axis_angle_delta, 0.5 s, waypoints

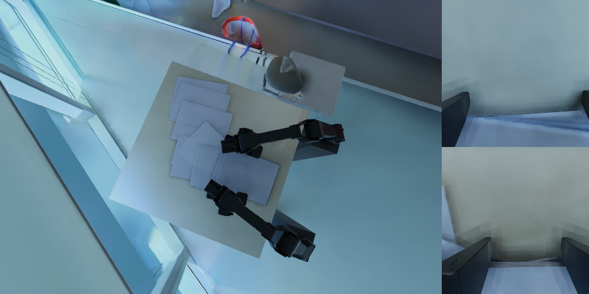R 411 -75 12, 0 -2 -100, -100 1 0, 52. L 409 169 12, 0 1 -100, 100 10 0, 83. Camera 470 81 1070, 4 -12 -99, -95 -32 0

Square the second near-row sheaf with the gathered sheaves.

right position: -1.1 0.3 -0.1; rotation: 0.32 0.75 0.58 0.3; gripper: 6.7
left position: 0.2 -0.9 0.1; rotation: -0.07 -0.03 -1.00 5.6; gripper: 8.2
